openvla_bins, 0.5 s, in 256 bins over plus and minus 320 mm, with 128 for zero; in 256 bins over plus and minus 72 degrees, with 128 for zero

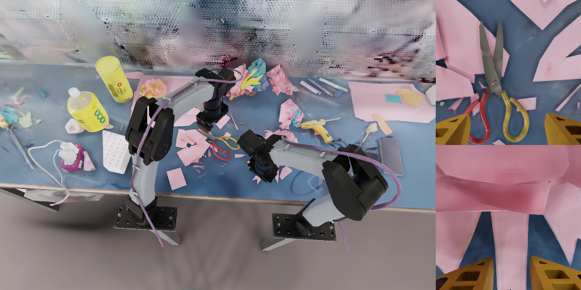R 163 103 914, 10 35 93, 77 56 -30, 24. L -20 -82 928, -1 40 92, 63 -71 32, 56. Camera 876, 1 -46 -89

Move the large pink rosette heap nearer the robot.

128 128 128 128 128 128 58 128 128 128 129 127 128 149
